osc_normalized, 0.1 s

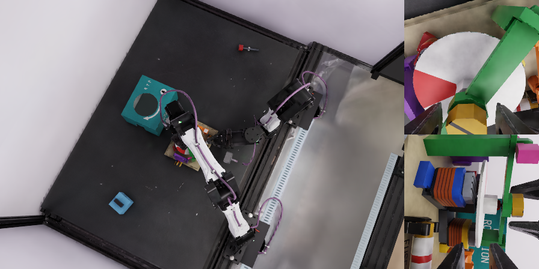R 269 19 73, 86 48 -17, 14 9 99, 17. L 354 60 112, 0 0 -100, -28 -96 0, 37. Camera 192 275 1369, 9 -20 -98, -90 -43 0

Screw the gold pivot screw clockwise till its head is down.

[0.000, 0.000, 0.000, 0.000, 0.000, 0.000, 0.61, 0.000, 0.000, -0.004, 0.000, 0.000, 0.000, 0.13]
